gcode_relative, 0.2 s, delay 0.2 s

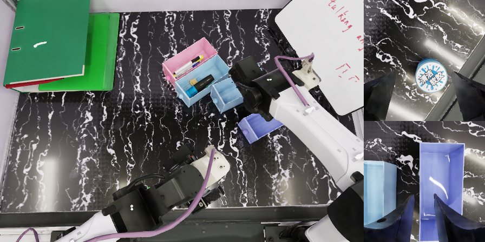R 372 -235 107, 32 -63 -71, -88 -47 2, 27. L 174 -8 124, 37 -58 -73, -83 -55 1, 84. Camera 141 26 762, 27 0 -96, -2 -100 -1

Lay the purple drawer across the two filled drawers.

T1 G91 G1 X0.7 Y0.3 Z0.4
T2 G91 G1 X1.4 Y-0.3 Z0.2 A0.0 B-0.5 C-0.1 S83.5
